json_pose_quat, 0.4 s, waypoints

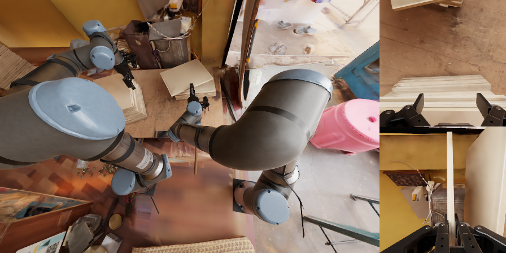R 628 91 144, 98 21 0, 0 0 -100, 12. L 548 454 214, 1 0 -100, -91 -42 -1, 88. Camera 72 -21 765, 37 12 -92, 14 -99 -7
{"right": {"position": [0.628, 0.091, 0.144], "rotation": [0.551, -0.551, 0.445, -0.442], "gripper": 0.012}, "left": {"position": [0.548, 0.454, 0.214], "rotation": [0.003, -0.842, 0.539, -0.002], "gripper": 0.088}}

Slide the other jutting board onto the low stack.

{"right": {"position": [0.624, 0.080, 0.129], "rotation": [0.518, -0.519, 0.481, -0.480], "gripper": 0.000}, "left": {"position": [0.568, 0.428, 0.215], "rotation": [0.002, -0.842, 0.540, -0.001]}}
